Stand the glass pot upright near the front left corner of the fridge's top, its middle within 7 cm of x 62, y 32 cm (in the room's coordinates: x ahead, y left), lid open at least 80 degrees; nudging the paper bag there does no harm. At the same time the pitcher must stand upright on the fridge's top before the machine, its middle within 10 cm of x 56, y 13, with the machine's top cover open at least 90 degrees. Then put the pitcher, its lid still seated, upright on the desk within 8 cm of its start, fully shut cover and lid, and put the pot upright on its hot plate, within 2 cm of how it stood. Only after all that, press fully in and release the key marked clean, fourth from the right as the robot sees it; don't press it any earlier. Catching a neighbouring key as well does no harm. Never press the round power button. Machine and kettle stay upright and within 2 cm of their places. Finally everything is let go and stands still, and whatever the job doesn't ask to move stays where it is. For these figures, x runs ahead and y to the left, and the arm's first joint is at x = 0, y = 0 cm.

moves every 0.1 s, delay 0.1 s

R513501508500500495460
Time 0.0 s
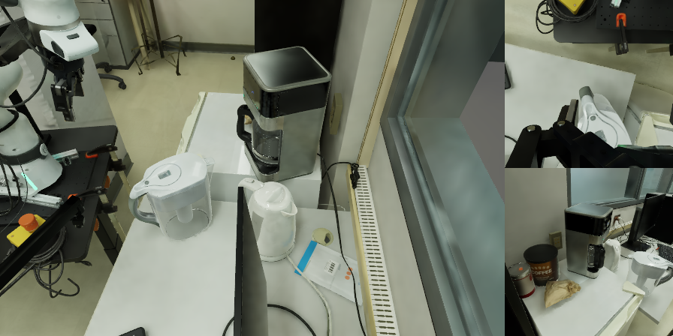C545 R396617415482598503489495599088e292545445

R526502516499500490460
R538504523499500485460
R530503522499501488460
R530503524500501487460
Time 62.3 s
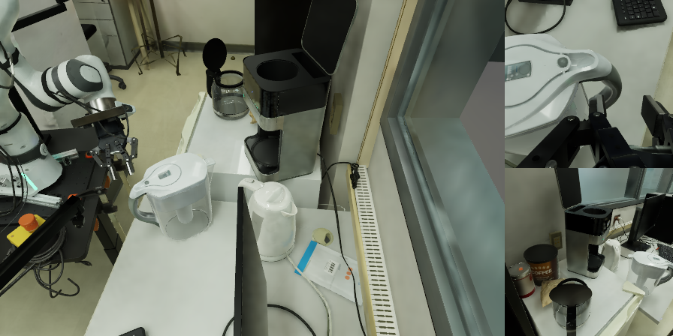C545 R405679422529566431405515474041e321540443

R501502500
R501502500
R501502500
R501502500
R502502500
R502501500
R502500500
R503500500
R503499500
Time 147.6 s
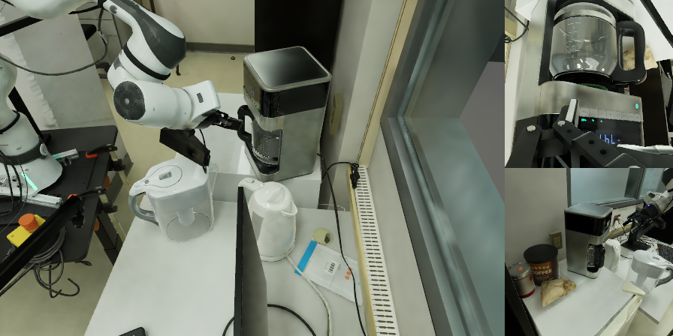C545 R482640442545561565418499557088e355547443

hold
hold
hold
hold
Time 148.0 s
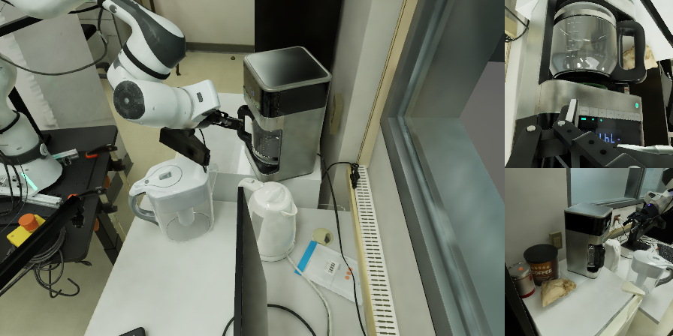C545 R482640442545561565418500557088e355547443

done
